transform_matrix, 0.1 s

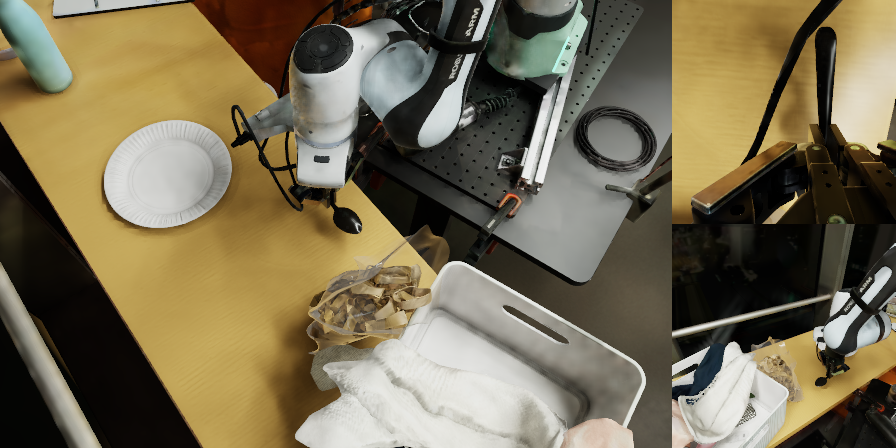R 473 -92 62, 0 0 -100, -98 20 0, 9. Camera 851 221 919, -36 -28 -89, -61 79 0
matrix: -0.200 -0.980 -0.002 0.473 -0.980 0.200 -0.002 -0.092 0.003 0.001 -1.000 0.062; gripper: 0.009

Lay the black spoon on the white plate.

matrix: -0.201 -0.980 0.003 0.475 -0.980 0.201 -0.003 -0.094 0.002 -0.003 -1.000 0.063; gripper: 0.000
